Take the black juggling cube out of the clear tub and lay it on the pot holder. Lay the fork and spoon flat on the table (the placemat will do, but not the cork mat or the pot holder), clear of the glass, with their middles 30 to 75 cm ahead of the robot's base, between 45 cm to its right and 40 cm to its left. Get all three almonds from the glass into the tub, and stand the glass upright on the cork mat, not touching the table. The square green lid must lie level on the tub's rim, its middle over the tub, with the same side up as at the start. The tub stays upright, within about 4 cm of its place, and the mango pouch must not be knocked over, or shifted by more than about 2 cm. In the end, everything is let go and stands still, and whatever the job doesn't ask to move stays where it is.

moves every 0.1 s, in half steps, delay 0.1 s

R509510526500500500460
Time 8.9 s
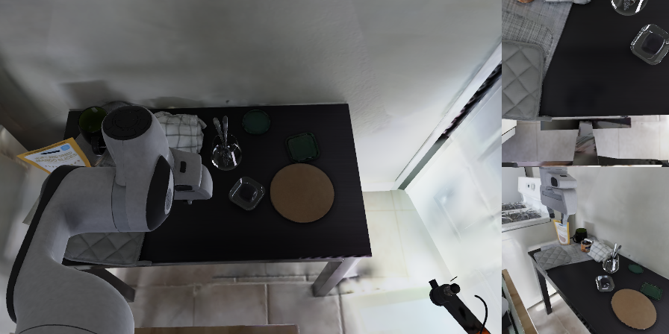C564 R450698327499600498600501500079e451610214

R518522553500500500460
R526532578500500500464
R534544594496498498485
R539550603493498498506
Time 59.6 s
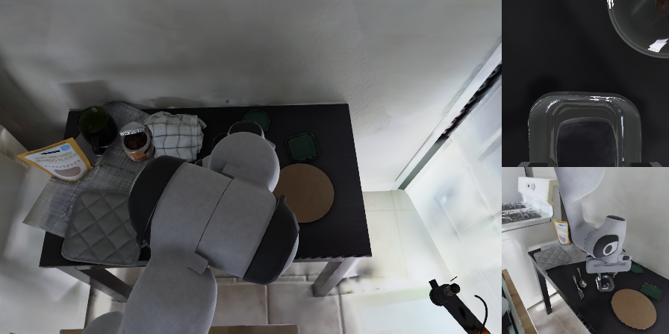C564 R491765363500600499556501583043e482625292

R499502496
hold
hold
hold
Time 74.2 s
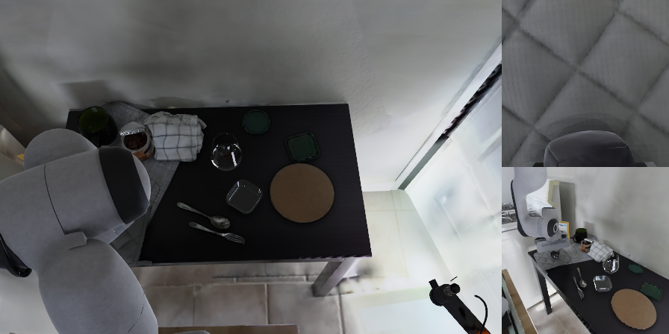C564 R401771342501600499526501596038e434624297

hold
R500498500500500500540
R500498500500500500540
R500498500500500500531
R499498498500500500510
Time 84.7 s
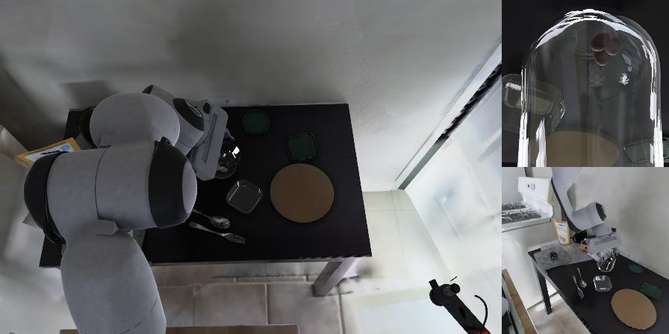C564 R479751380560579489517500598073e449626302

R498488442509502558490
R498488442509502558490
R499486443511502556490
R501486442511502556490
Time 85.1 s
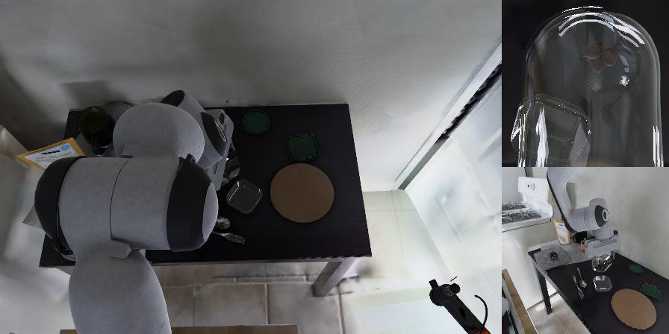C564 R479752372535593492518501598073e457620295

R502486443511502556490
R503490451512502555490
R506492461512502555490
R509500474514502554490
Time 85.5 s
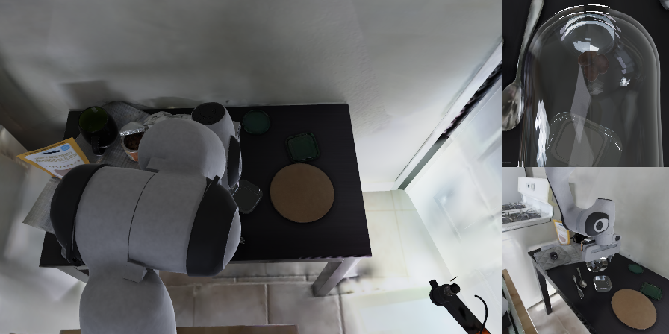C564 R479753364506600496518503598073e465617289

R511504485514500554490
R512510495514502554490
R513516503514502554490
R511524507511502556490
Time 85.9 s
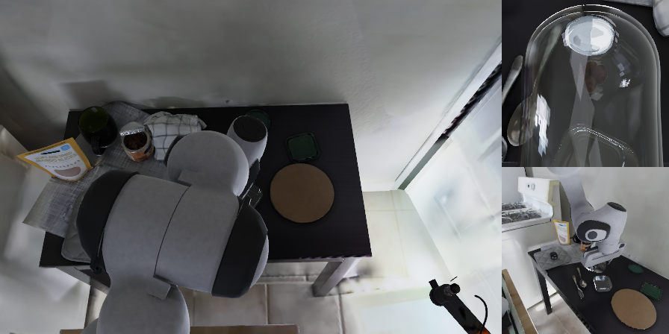C564 R481753360480598502518501598073e473616285

R509526514510500559490
R508526522513502562490
R509526526514502564490
R509524529513504559490
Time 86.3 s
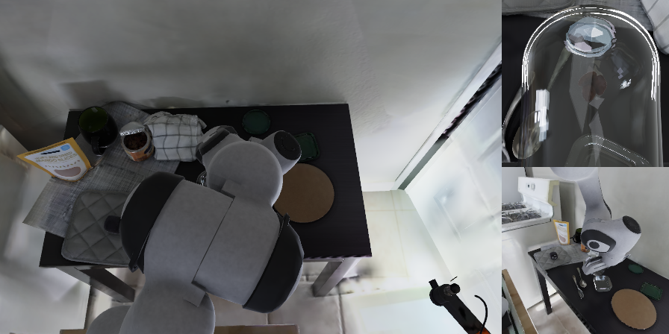C564 R483756358456590505517503599073e484620283

R507520528513504557490
R506516529513504549490
R502512530514504545490
R500510528513504541490
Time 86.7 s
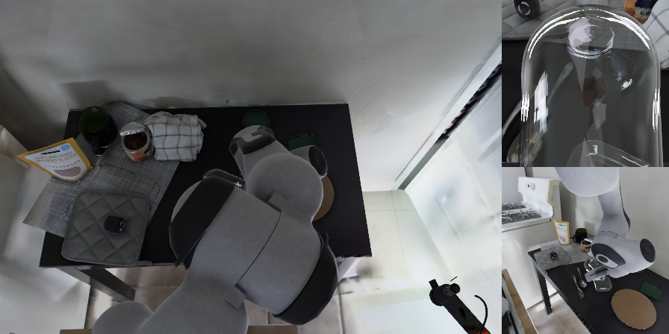C564 R485759357437577508516503599073e496627283

R500508528513504541490
R502506527512504539490
R503504526512504539490
R505504525511506538490
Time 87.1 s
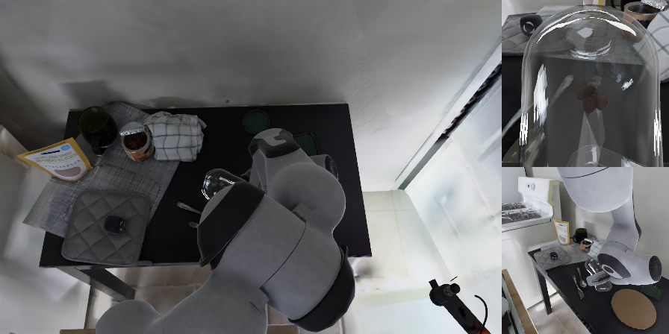C564 R486761358426567510516503599073e503633282

R505504525511506538490
R505502525512506539490
R505502525513506541490
R508502525513506544490
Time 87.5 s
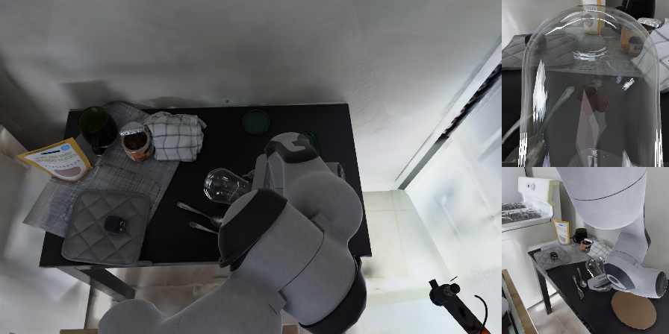C564 R486762357418556511515504599073e508638281

R509504524514506545490
R509504524514508545490
R511504525514508545490
R509504524512508537490
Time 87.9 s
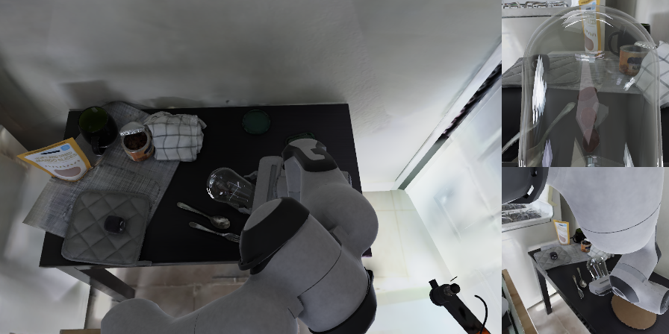C564 R487762357410541512515503599073e514646280

R506502523510508528490
R504498523508506519490
R501494523507506515490
R500490521506506510490
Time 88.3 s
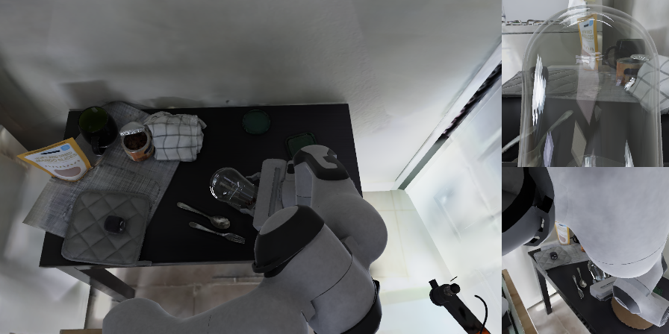C564 R488764358406532514516503599073e518652279

R501490520506506510490
R500494516506504508490
R499500511504502505490
R498504507
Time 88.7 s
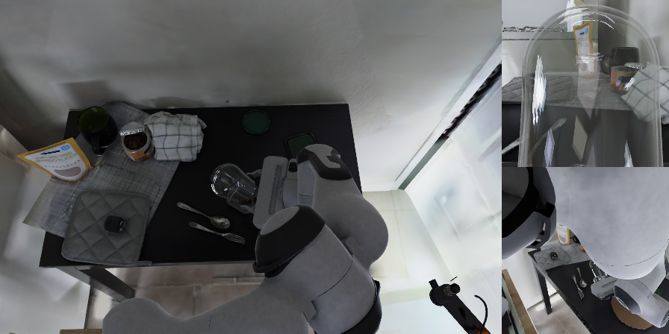C564 R488762360406529517518501598073e518652279

R498506504
R498504501
hold
hold
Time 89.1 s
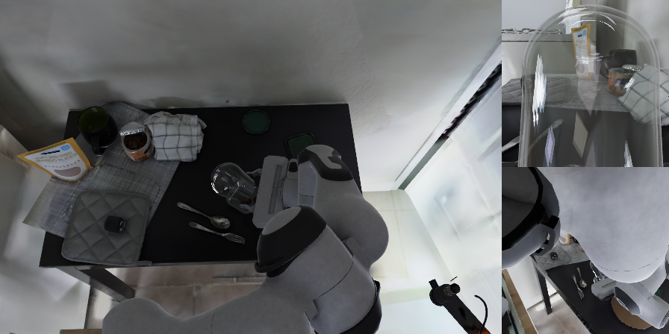C564 R488763361405527517518500598073e519654280

hold
hold
R502500496
R502498496
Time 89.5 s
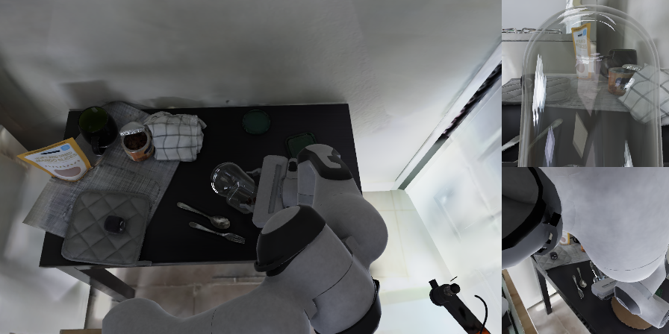C564 R488763361405527517518500598073e519654280

R500498497
R500496497
R499496498
R499496498
R500496497
R500496497
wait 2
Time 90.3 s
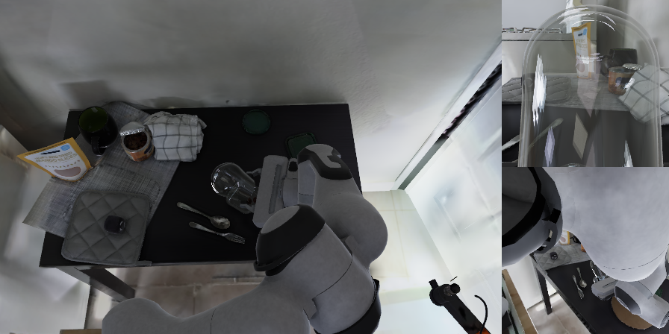C564 R488763361405528517518500598073e518653280

hold
R497502497
R497502497
R492498499496500485490
R487494500494500468490
R483490501491500452490
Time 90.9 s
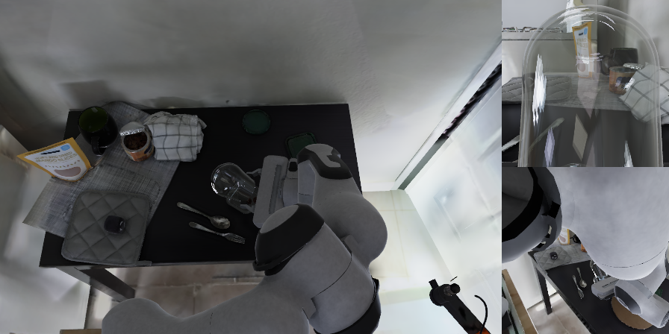C564 R488763360406530517518500598073e517652280

R480484501488500442490
R477478498487500441490
R479476497486500439490
R481476495487502441490
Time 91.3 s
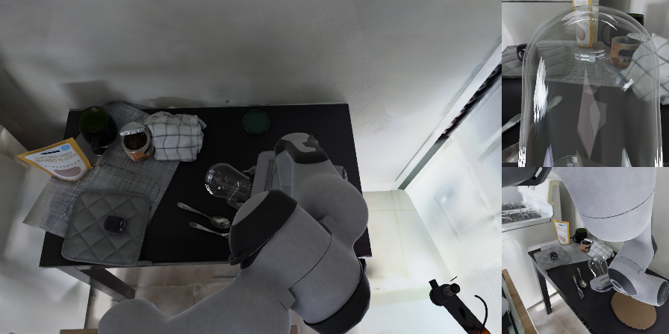C564 R486762361416553515517500599073e509641283

R483476496487502441490
R486476496488502439490
R488478495488500439490
R491478495487500438490
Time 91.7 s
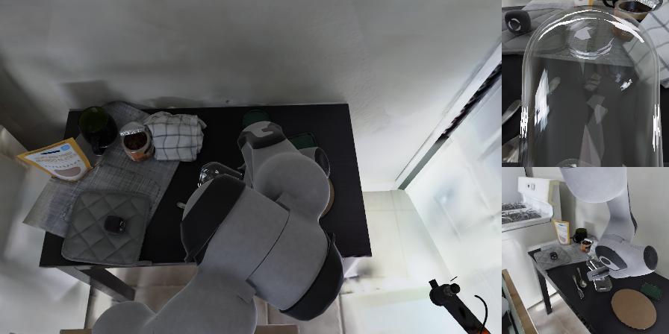C564 R483759362434574512518500598073e496628284

R492478494487498438490
R492478496487498438490
R493476498488498439490
R493476501490498438490
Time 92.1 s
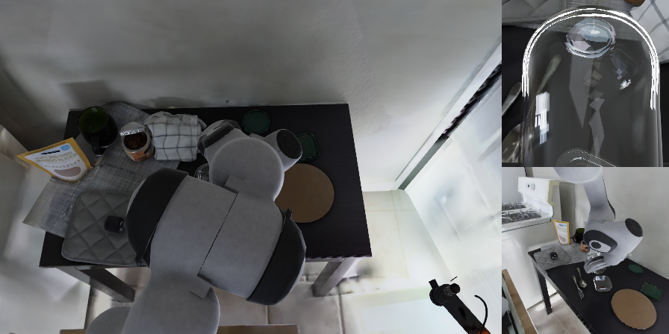C564 R481756361458591506518502598073e482620286

R491474502491498440490
R500472503491498440490
R507468505492498441490
R533462509495498441490
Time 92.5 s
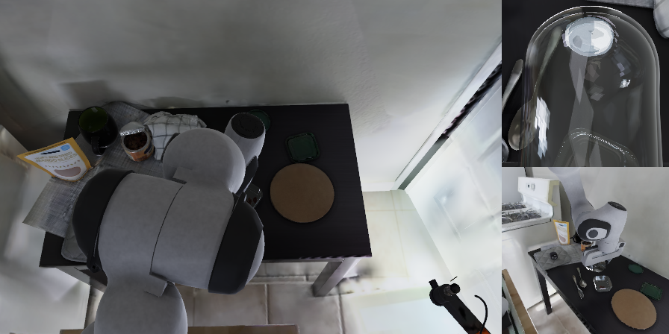C564 R480752361487599499518504598073e470616285

R556456511497498443490
R577458511495498444490
R593462511492498447490
R577474514494498458490
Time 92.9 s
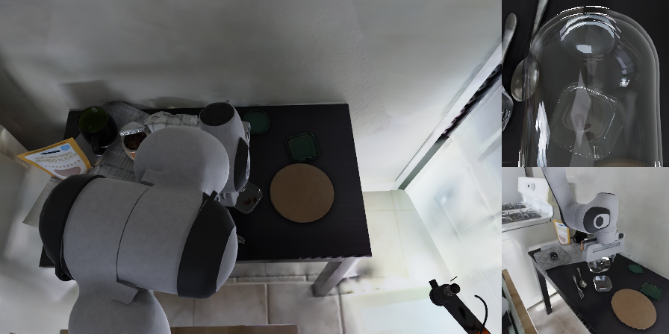C564 R488746361515599495519502598073e463613284

R575482521494498458490
R573488522493496454490
R581494526491496445490
R588498528491496442490
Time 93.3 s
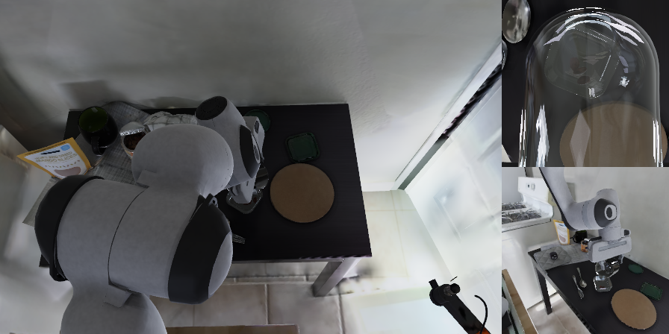C564 R500741361536593491520502598073e462613283

R589506532490496441490
R590514536490496441490
R595524538490496441490
R601530540491494442490
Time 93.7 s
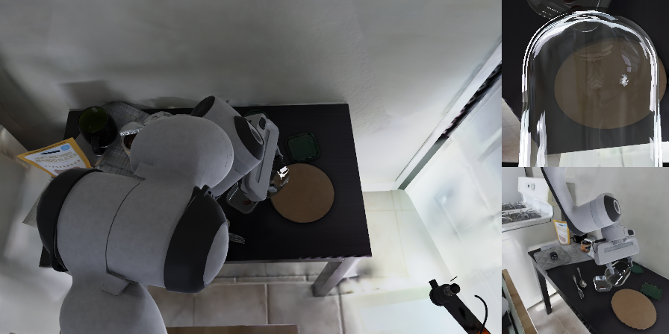C564 R512738361559579486521502598073e461615287

R582532539494494455490
R576540538494492455490
R566542536493492457490
R558540535494492458490
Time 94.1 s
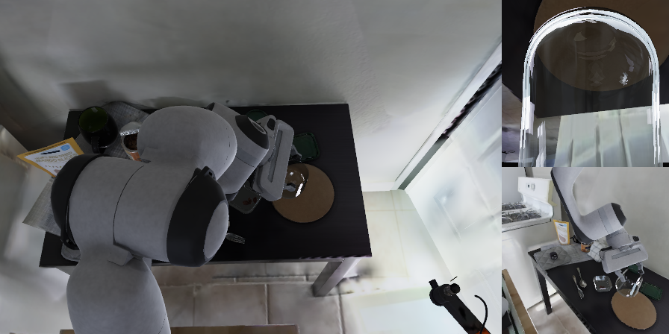C564 R524740362575564482522502598073e460620295

R545546535494492468490
R534550534496490477490
R527548532499490483490
R522538529500490487490
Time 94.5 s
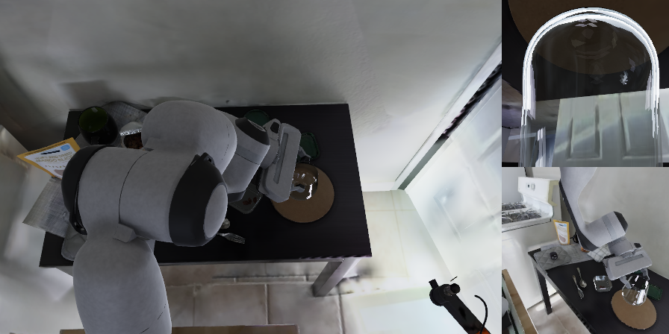C564 R529744363582554480522502597073e459625301

R516534526499492490490
R511534525501490492490
R509536524501490492490
R509540524502490493490
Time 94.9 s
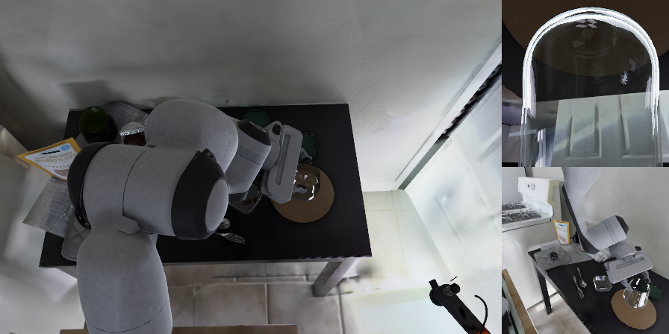C564 R531746363583552480522502597073e460628304

R508542525502490493490
R508540525501490494490
R506534526501490494490
R505530525501490494490
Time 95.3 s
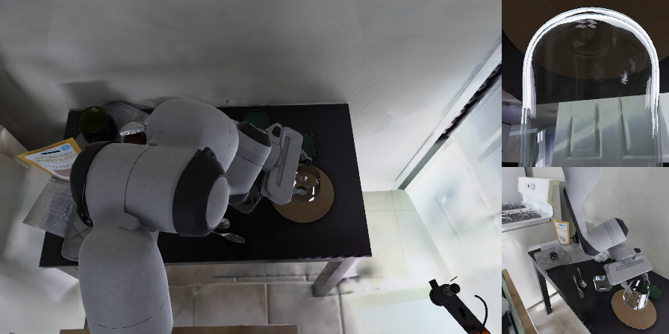C564 R531749363583552479523502597073e460629305

R505526525502490496490
R505526525502490496490
R504524523502490496490
R504524520502492496490
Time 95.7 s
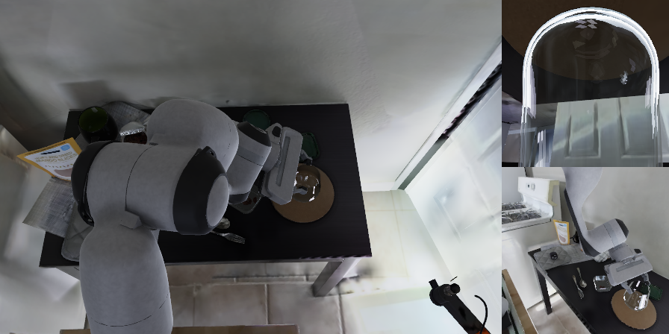C564 R531749364584551480522502598073e460630306

R502522514500494497490
R501514510
R501504504
hold
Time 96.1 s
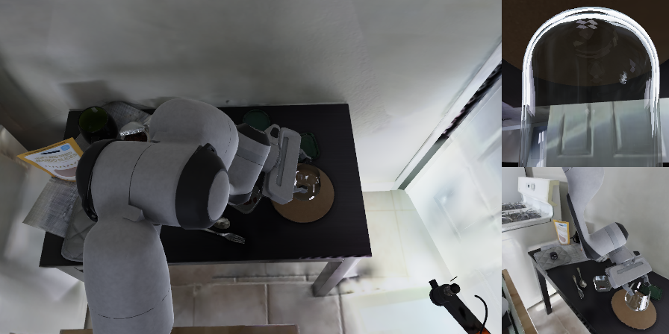C564 R532752366586549483519501598073e460633308

hold
hold
hold
hold
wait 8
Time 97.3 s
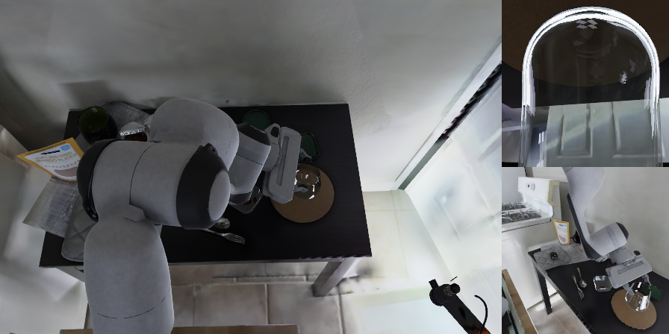C564 R532752367585549483519501598073e460633308

hold
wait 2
R497498497500500500514
R499498498500500500506
R499498498500500500505
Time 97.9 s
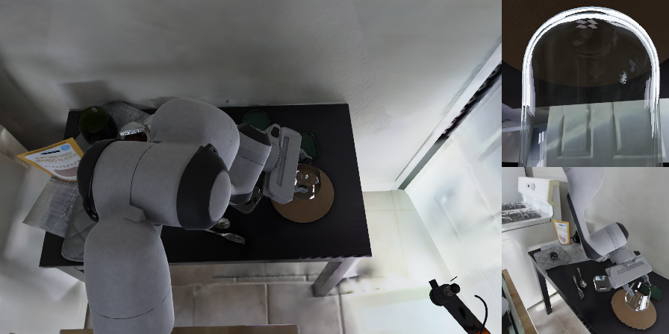C564 R532752366585550483519501598074e460633308

hold
hold
hold
R493472504
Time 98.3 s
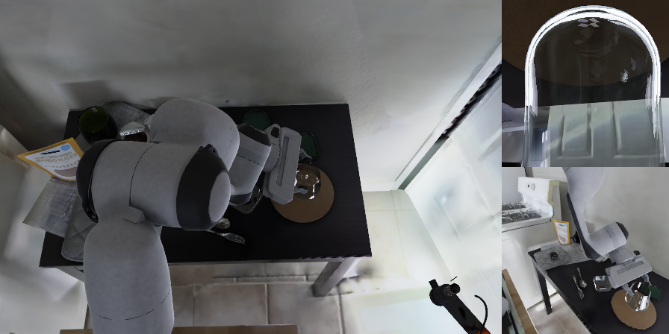C564 R532752366585550483519501598076e460632307

R484444506
R482424510505502503500
R481414511508506506500
R490426519516514516500
R499446524523522525500
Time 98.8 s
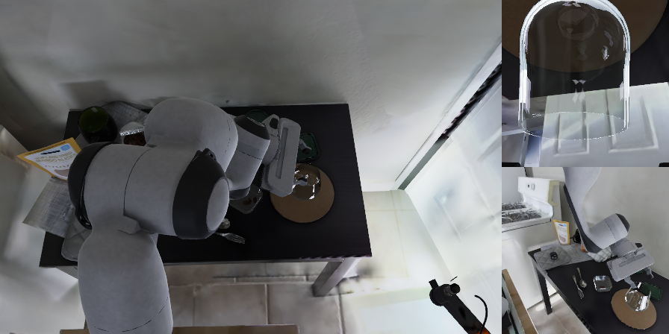C564 R531743369585552486518496598076e460627303

R508474535528526531500
R519494547534528534500
R524510553534530534500
R523522556532532536500
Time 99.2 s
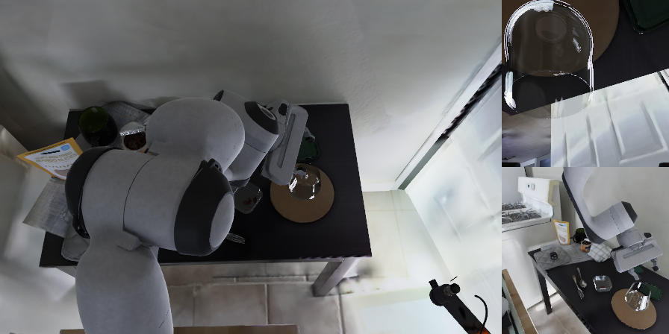C564 R531736373575564487530484594076e462623298

R521532556530534535500
R519542557527536535500
R520552561525538536500
R520558564525536536500
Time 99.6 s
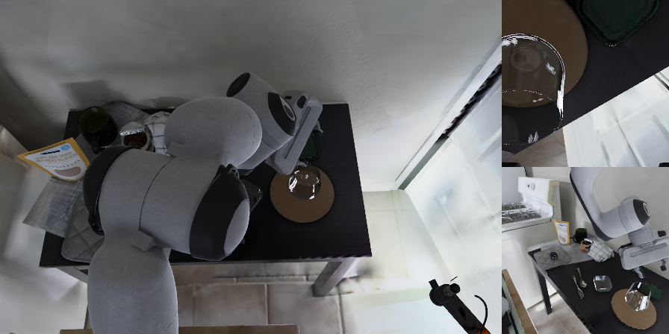C564 R534737378561578487549476584076e468625299

R522564567525536536500
R522566567527536535500
R521568566528536537500
R520570564528536537500
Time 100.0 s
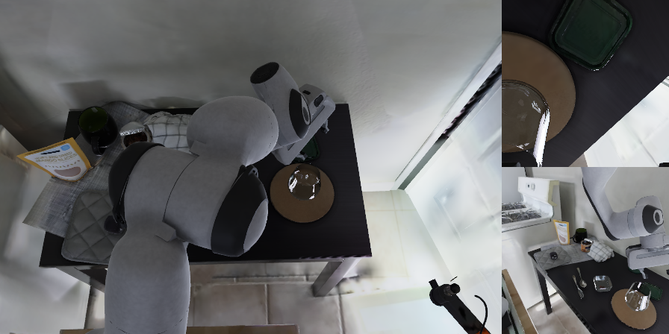C564 R536742385545589489567475570076e474630302

R520578567526536538500
R522586570522538539500
R522598570518536537500
R520600567515534534500
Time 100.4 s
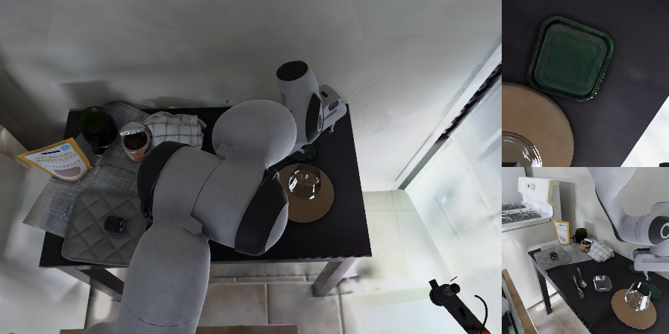C564 R539750391528596494582479553076e481637305

R516598560510528531500
R507576546506520523500
R503566541504516520500
R498556535504514520500
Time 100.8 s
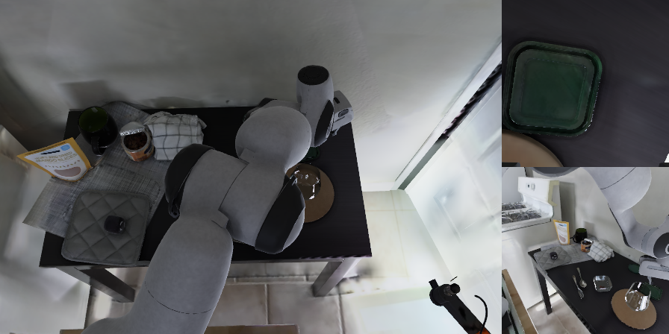C564 R542760397517599498590486540076e488647308

R497550531503514519500
R497548528503514519500
R498546525501512517500
R496546524503512516500
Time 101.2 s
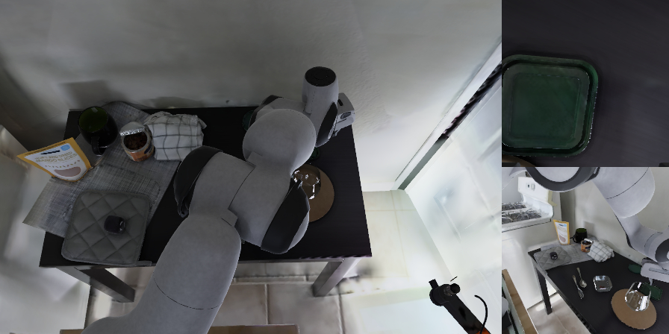C564 R543764399512599499593490535076e490652310

R496544524503510516500
R494544524503510516500
R494542521502510514500
R493538519500508513500
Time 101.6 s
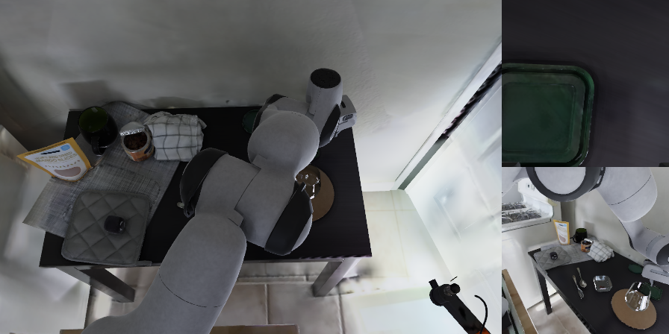C564 R544766401508600500595492532076e492655310

R493532516500506513500
R490528516499506511500
R490526513501504510500
R489524512501504510500
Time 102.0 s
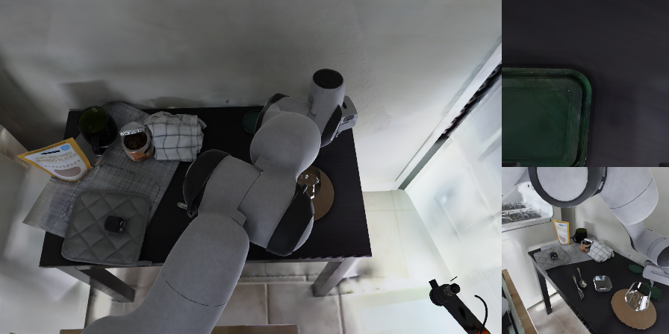C564 R544768401507600500595493530076e493657311

R488526510501504510500
R491524511499502508500
R495518509
R499508508
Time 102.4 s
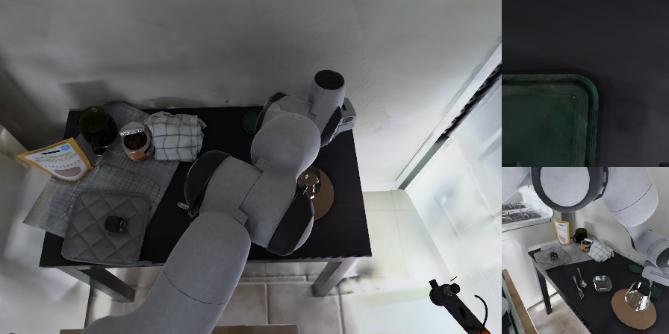C564 R543770402503600500596497528076e493659311

R501500504
R501494502
R499494498
R497494497
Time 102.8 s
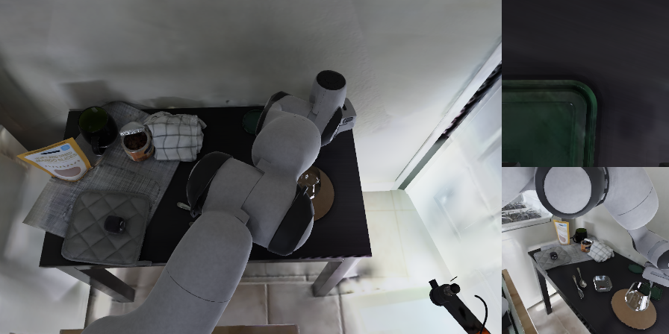C564 R543771403502600500596498529076e493661312

R496496495
R496496495
R496496495
R496496495
R498496494
R498496494
R498496494
R499498493
R499498496
hold
